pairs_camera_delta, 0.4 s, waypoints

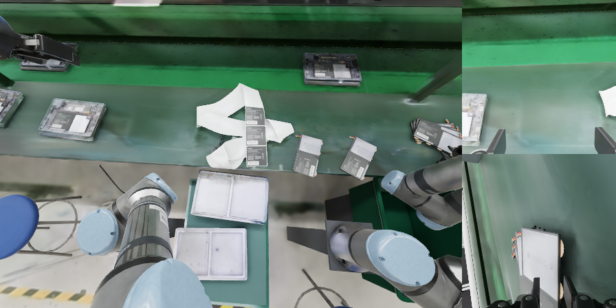R 837 -9 730, 49 -48 73, -27 71 65, 27. L -391 -214 434, 6 -15 99, 100 8 -5, 87. Camera 753, -4 -34 -94

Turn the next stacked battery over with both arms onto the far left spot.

R: position x=+12 y=-12 z=+20 rotation rx=+0.1 ry=+0.0 rz=+0.0 grip=-1 | L: grip=+1
